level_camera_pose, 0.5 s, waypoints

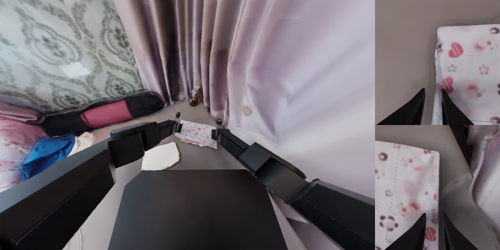R 206 708 347, 3 93 36, 100 0 -8, 22. L -93 706 415, 6 91 41, 96 6 -28, 23. Base. Camera 757, -1 85 53, 100 1 0
R551677337503593536600500492022 L477676354506591541596506472023 B500500500

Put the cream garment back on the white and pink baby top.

R547669334501596528599502490029 L471669349502593537597507478029
